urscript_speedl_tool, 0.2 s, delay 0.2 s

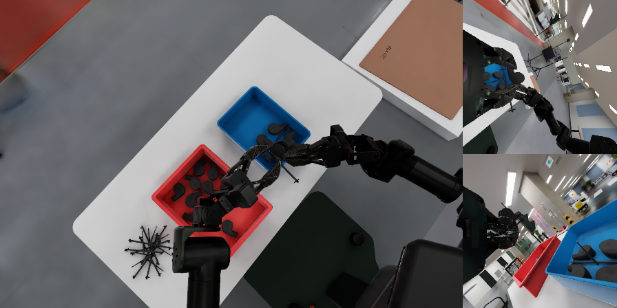R 146 871 196, -99 8 -9, 12 72 -69, 4. L 102 793 183, 69 31 66, 58 31 -75, 48. Camera 1098, -2 97 23, 100 2 0

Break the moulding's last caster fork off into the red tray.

speedl(in_tool([0.000, 0.000, 0.000, 0.00, 0.00, 0.00]), a=5) # right
rq_move(255) # right
speedl(in_tool([0.001, -0.001, 0.064, 0.00, 0.01, 0.01]), a=5) # left
rq_move(128) # left
